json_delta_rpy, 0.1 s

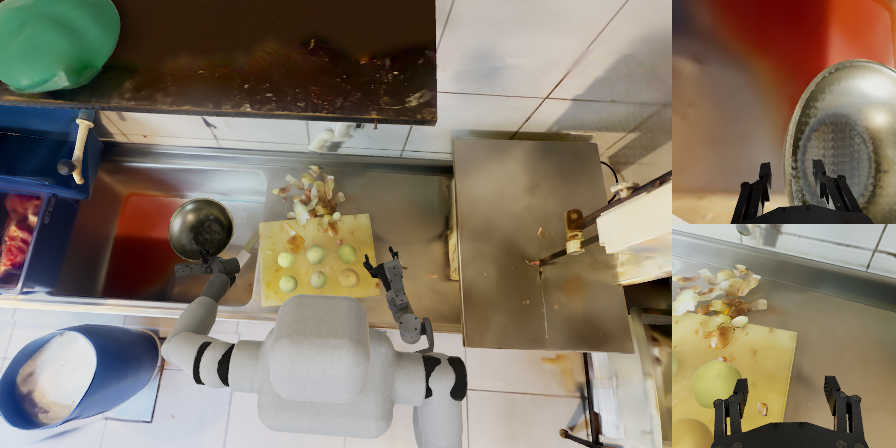R 326 -133 386, 88 30 -37, 35 -93 7, 71. L 343 522 74, 26 62 -74, 89 15 44, 41. Camera 44 -17 1550, 30 2 -95, 6 -100 0

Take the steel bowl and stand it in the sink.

{"right": {"grip": 1.00}, "left": {"position": {"x": 0.7, "y": 0.3, "z": 0.4}, "grip": 0.58}}
